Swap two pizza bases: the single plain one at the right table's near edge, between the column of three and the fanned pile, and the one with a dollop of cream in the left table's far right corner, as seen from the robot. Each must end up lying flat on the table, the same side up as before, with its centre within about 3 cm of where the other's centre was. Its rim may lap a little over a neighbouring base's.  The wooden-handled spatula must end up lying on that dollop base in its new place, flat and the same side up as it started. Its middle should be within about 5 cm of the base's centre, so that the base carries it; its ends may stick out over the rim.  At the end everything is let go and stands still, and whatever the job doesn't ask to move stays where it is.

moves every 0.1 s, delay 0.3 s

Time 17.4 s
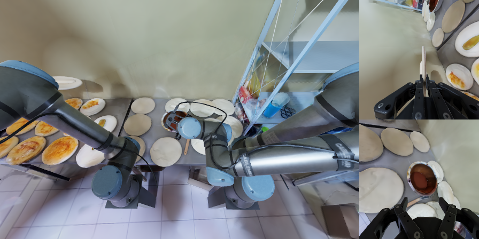C551 R495653350491579561539447575088 L309599392554534577480594472010

R477535447508479486500
R484529454507482488500
R489523462507485491500
R493517473506489493500
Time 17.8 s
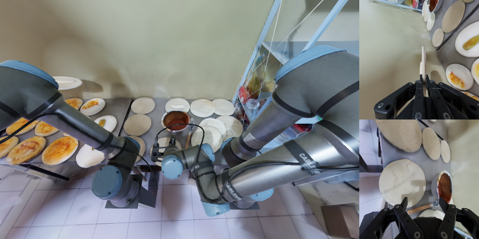C551 R483669328489574566504434575088 L309599392554534577480594472010

R496511484504493496500
R499505494501497498500
R500501498
hold
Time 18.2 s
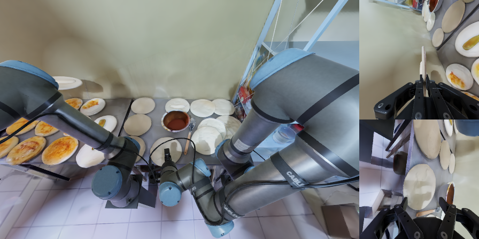C551 R479676317485571569486429569088 L309599392554534577480594472010

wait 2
R499507500
R497522499
R496541499
R498552500
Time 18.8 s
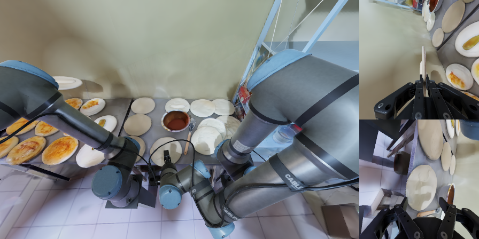C551 R479676317485571569485430569088 L309599392554534577480594472010

R501551502501499499500
R503536503
R502518502
R500504500
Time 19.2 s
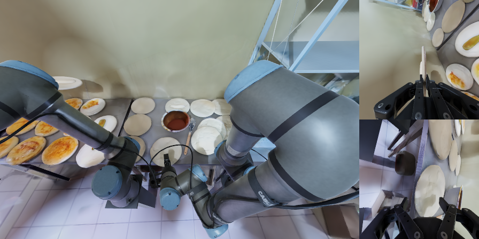C551 R478692316485571569485430569088 L309599392554534577480594472010

R500501500
hold
hold
hold
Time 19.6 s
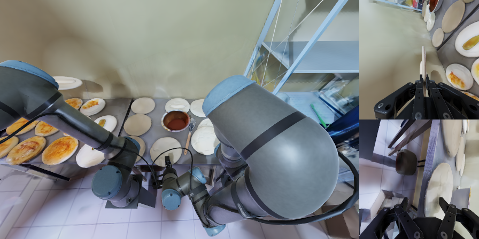C551 R479697317485571569484429569088 L309599392554534577480594472010

hold
hold
R500501500
R500502500
R500503500
R500503500
R500502500
R500500500
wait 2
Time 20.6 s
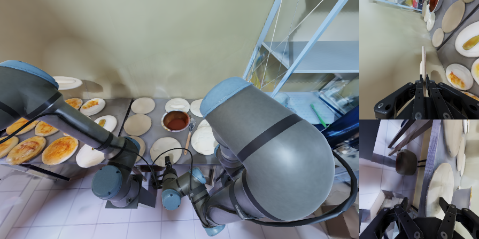C551 R479698317484570569484429569088 L309599392554534577480594472010

hold
R501500498
R501500495
R501500494
R501501494
R501501495
R501501495
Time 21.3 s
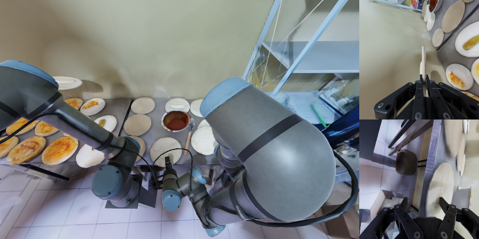C551 R479697316485570569484429569088 L309599392554534577480594472010

R502501495
R502501496
R502501496
R501502497
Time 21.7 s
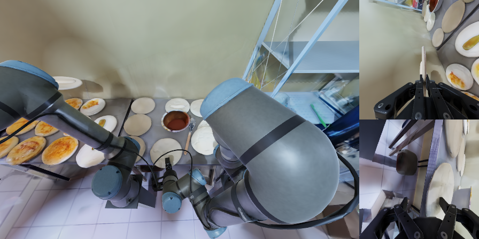C551 R479698314484570569484429569088 L309599392554534577480594472010

R501501496
R501501496
R501501496
R501502496
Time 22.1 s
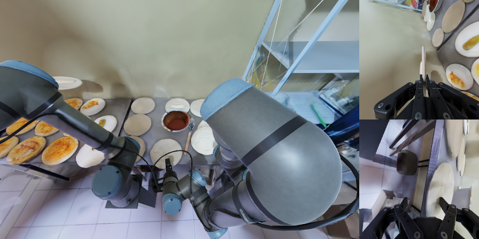C551 R479698313484570569484429568088 L309599392554534577480594472010

R501502496
R501502496
R502501496
R502500496
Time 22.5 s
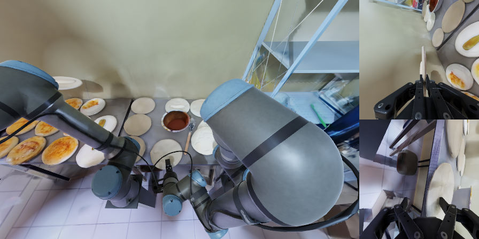C551 R480698313484570570484429568088 L309599392554534577480594472010

R503499495
R502499497
R501500498
hold
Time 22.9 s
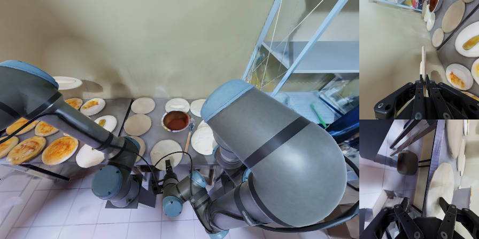C551 R480698311484570569484429569088 L309599392554534577480594472010

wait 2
R500497500506500502500
R500493500513500503500
R500490500518500504500
R499490500518500504500
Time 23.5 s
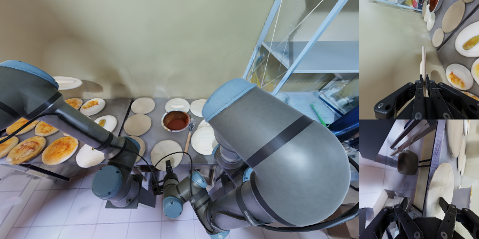C551 R480698311484570570484429568088 L309599392554534577480594472010

R499490500518500504500
R498490499518500504500
R498490499518501504500
R498490499518501504500
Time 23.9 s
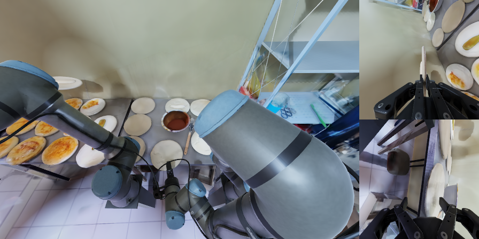C551 R481694311481552584488414550088 L309599392554534577480594472010

R499490499518500504500
R499490499518500504500
R499494499511500503500
R499497500505500502500
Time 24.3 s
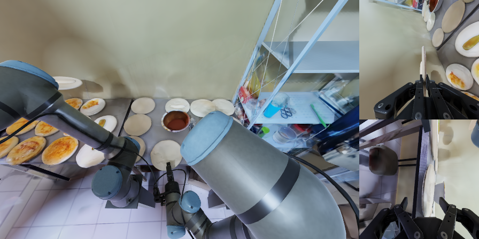C551 R480690311480530593493405530088 L309599392554534577480594472010

hold
hold
hold
hold
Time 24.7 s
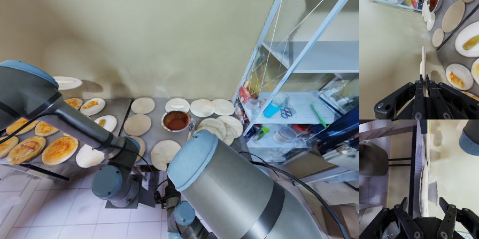C551 R480689311479520596496402520088 L309599392554534577480594472010

R499499499500500500460
R500499499500500500460
R500498500500500500460
R500498500500500500460
R500496500500500500460
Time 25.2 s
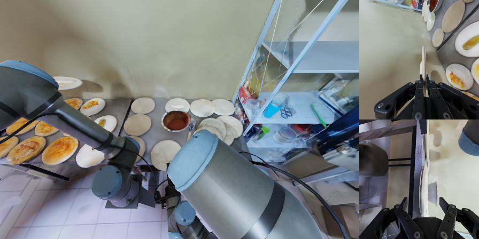C551 R480689311479520596496402520073 L309599392554534577480594472010

R500495500500500500460
R500493500500500500461
R500493501500500500477
R500490501500500500486
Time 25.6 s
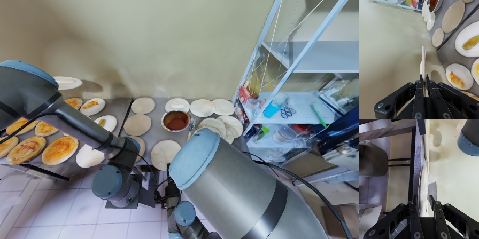C551 R480688310479521596496402520024 L309599392554534577480594472010

R500489500500500500486
R506469501500500499487
R510452501
R513438502
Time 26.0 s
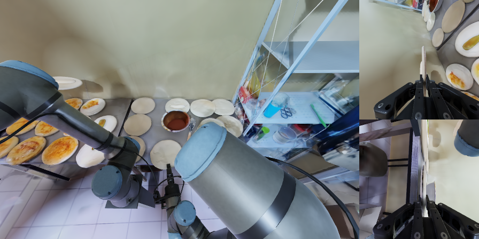C551 R480684310479521596496402520013 L309599392554534577480594472010

R513438502
R509441513499499500490
R505444522499497500490
R496452537498494499490
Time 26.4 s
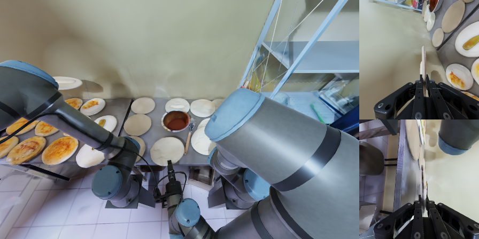C551 R484665311479521596495402520012 L309599392554534577480594472010

R492458544498491499490
R489464551498490498490
R488465552498491499490
R489469549498492498490
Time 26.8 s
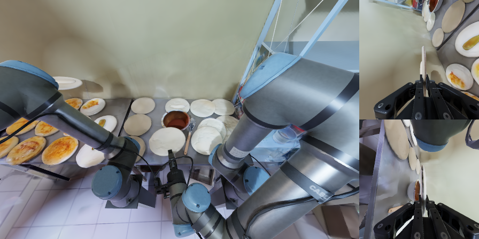C551 R484649319474523594494403522012 L309599392554534577480594472010

R493478534498495499490
R494484526499495498490
R495485522499496499490
R494484527499495498490
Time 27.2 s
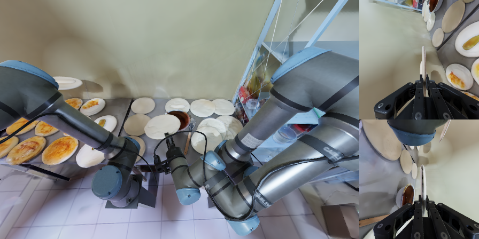C551 R479636338464526589490403524012 L309599392554534577480594472010

R496483526499496499490
R494482530499495498490
R496483527500496499490
R492478536499494498490
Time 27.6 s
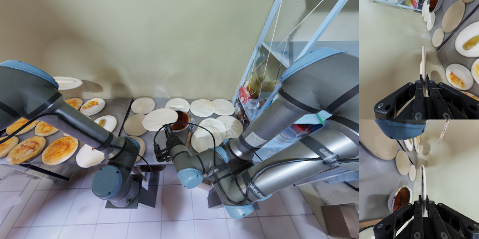C551 R477631345459528587488404525012 L309599392554534577480594472010

R490472543498492499490
R488466552498490498490
R488466551498490499490
R488466551498491498490
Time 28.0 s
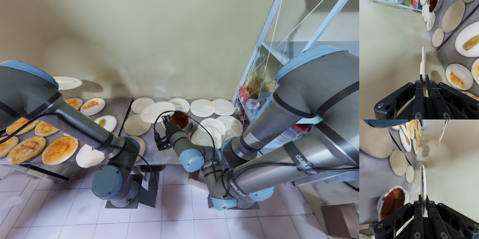C551 R474622358453530583485405526012 L309599392554534577480594472010

R487466553497491499490
R488466552497491498490
R488467553497491498490
R488466552498491498490
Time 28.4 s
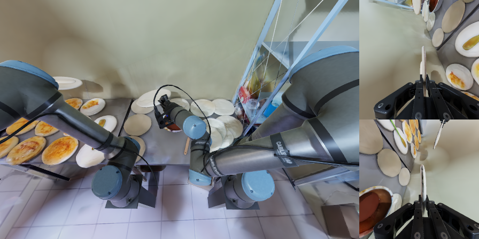C551 R470612374445533577481405526012 L309599392554534577480594472010

R488467552498491498490
R492479533499494499490
R497491515
R500502500
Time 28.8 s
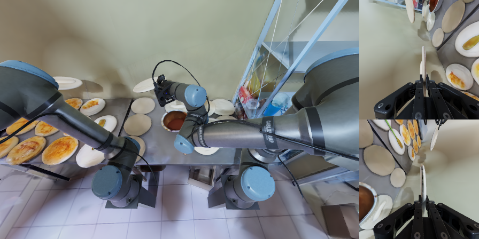C551 R465599393437536569476407527012 L309599392554534577480594472010

hold
hold
hold
hold
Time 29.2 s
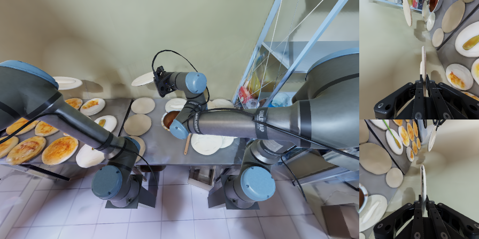C551 R464595399435537566474407526012 L309599392554534577480594472010

R496502502
R484503507
R467505515499498500490
R448509522499497500490
R434517528499495499490
R423526533500495499490
R414536535499494499490
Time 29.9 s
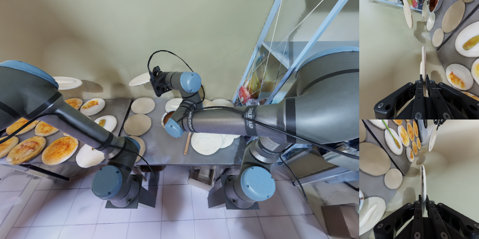C551 R457597402434538565473407527012 L309599392554534577480594472010

R410548538499494499490
R410559537499494498490
R413571536499494498490
R419578532499494499490
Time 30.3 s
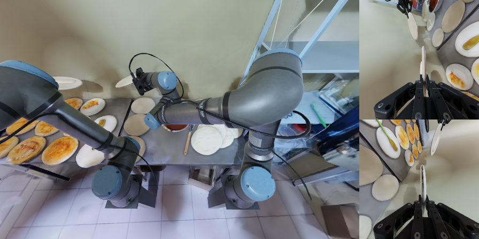C551 R424609414430539559470408526012 L309599392554534577480594472010

R426585527499494499490
R436586523500494499490
R447584518499495499490
R458576513499495500490
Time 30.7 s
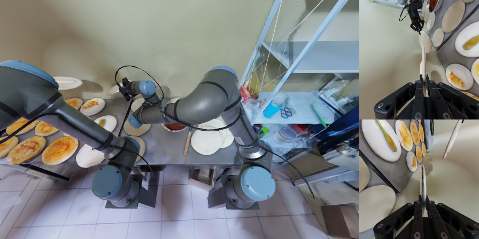C551 R394636426426541553467409524012 L309599392554534577480594472010

R469566509499496500490
R479551507500497500490
R488532504
R496514502
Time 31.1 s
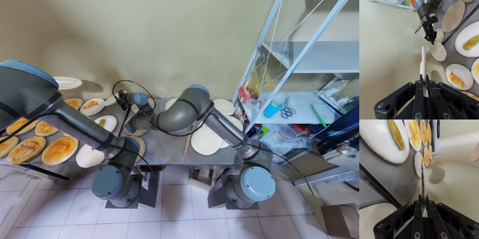C551 R378664431423542548464409523012 L309599392554534577480594472010

R499503501
hold
hold
hold
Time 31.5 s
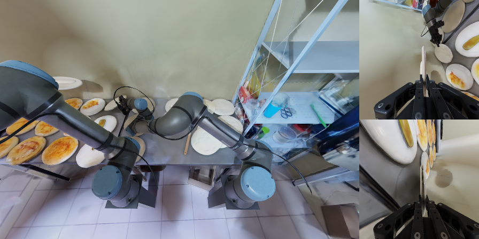C551 R375672431423542547464409522012 L309599392554534577480594472010

hold
R501507500497500495538
R503513499494500491538
R504516499492500487538
R504512499493500488528
R503512499493500488516
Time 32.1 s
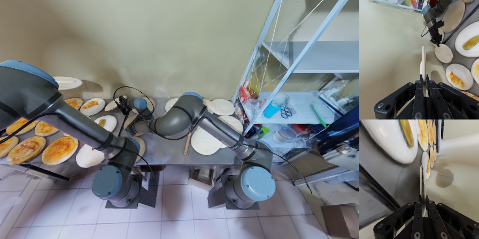C551 R375675431425548546459412525022 L309599392554534577480594472010

R503512499493499489500
R505511498492500489500
R507510497493500489500
R510504495495500492500
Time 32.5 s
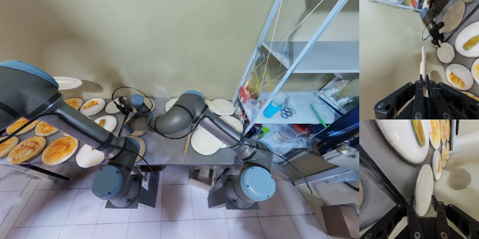C551 R376681431434563541446422533050 L309599392554534577480594472010

R512499494497500495500
R514496492498500498500
R515495492498500498500
R510495494
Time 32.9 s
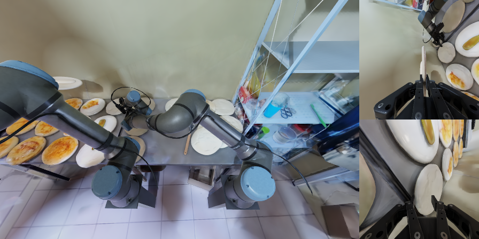C551 R379685429441573536438431538050 L309599392554534577480594472010

R518476492
R528460489501501500500
R544450489501503501500
R551456493502506501500
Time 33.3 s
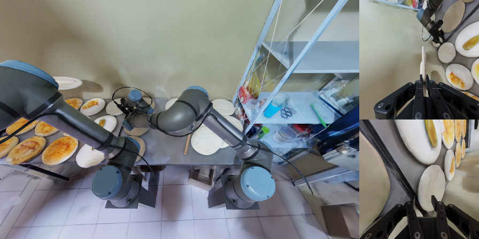C551 R384683426443575534436434539050 L309599392554534577480594472010

R556463495502507502500
R557462496502507502500
R557462496502506502500
R557462496502506502500
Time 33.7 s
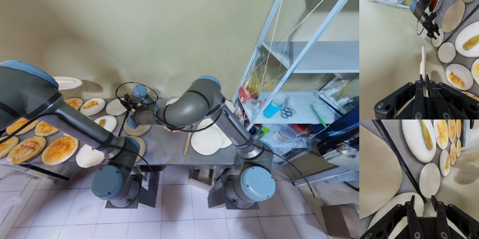C551 R398670423444574537438433541050 L309599392554534577480594472010

R557463496502506502500
R557463496502506502500
R557463496502506502500
R557463496502507502500
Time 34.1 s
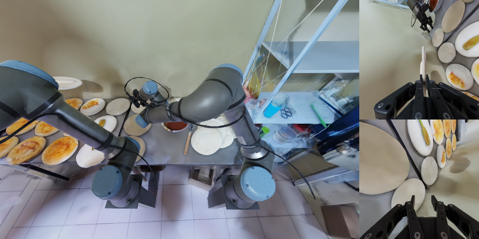C551 R421656421446572544443430544050 L309599392554534577480594472010

R557462496502507502500
R557463496502507502500
R557463495502506502500
R557464495502506502500
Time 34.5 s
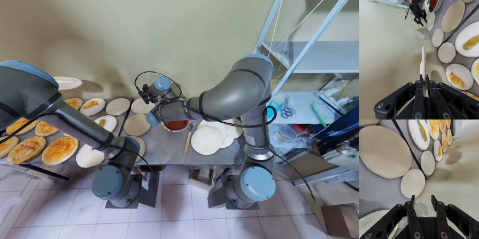C551 R441643420448569550449428547050 L309599392554534577480594472010

R558463495502506502500
R558465496502507502500
R558464496502507502500
R557465495502506502500
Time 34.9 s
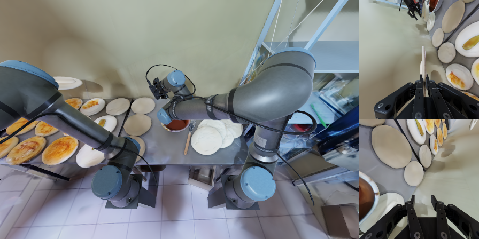C551 R461631418451567555454426548050 L309599392554534577480594472010

R557465495502506502500
R558465495502506502500
R558465495502507501500
R558465495502506501500
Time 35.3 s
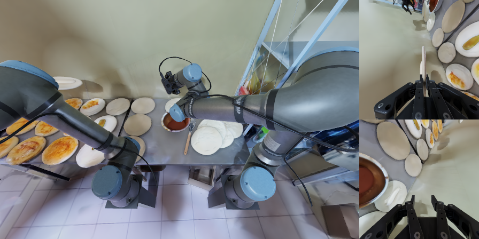C551 R482618417454565561459424550050 L309599392554534577480594472010

R557465494502506501500
R558465495502506502500
R557465494502507502500
R558466495502506502500
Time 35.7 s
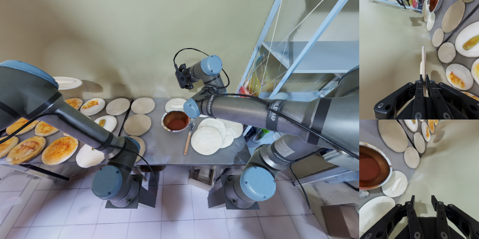C551 R502606416458562566464422551050 L309599392554534577480594472010

R557466494502506502500
R558466494502506502500
R557465494502506502500
R557464495502506501500
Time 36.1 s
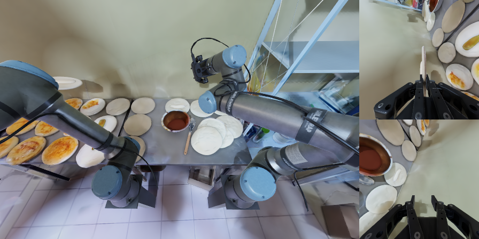C551 R523594414461560570470420552050 L309599392554534577480594472010

R537476497501504501500
R516489498
hold
hold
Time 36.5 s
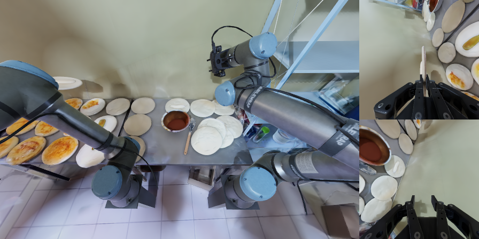C551 R540583413465558574475418552050 L309599392554534577480594472010

hold
L507505502500503501490
L526519505498508501490
L555539509497517502490
L585559508496525502490
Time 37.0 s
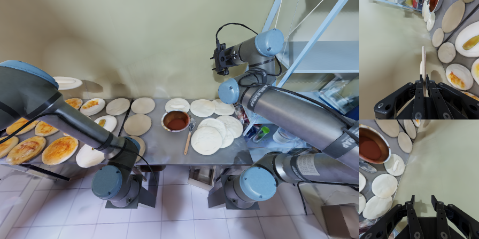C551 R542582413466558574476418552050 L309599392554534577480594472010

L610571503496533504490
L629580491496538503490
L588552490498526502490
L593552478499529501490
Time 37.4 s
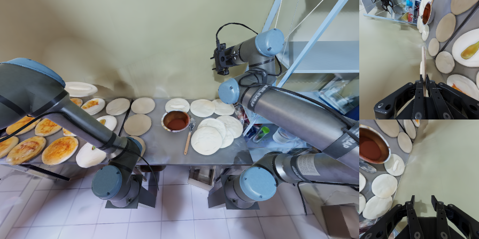C551 R542582412466558574476418552050 L335617395572539558470592475010

L603556463499534501490
L594551466499531501490
L587545456499531500490
L588545444500533499490
